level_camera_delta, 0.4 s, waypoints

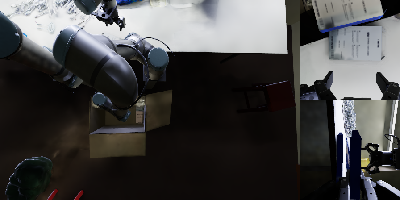R -202 830 295, 6 0 100, -1 -100 0, 20. L -171 803 493, -5 99 -14, -95 0 31, 88. Camera 1634, 7 100 4, 100 -7 0

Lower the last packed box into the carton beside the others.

R500498488500500500480 L500500500500500500501
